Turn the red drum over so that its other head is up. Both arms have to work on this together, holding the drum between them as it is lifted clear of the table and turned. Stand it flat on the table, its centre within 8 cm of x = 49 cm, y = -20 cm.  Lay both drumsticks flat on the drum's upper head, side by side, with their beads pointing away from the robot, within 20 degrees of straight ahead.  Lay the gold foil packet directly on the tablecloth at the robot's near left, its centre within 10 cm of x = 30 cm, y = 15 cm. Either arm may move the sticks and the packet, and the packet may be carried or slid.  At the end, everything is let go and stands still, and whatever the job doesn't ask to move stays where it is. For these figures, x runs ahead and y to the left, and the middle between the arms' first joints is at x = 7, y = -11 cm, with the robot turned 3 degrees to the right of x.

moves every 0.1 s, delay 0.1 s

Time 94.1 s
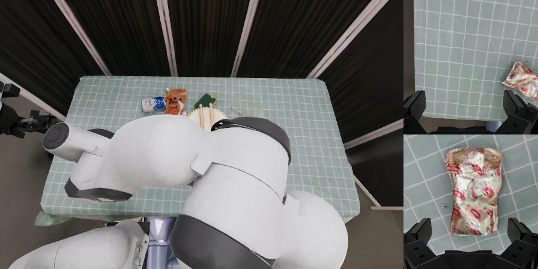C569 R417686288500600501460501408085e513564254 L369642303500600499600500506085e426547202

done
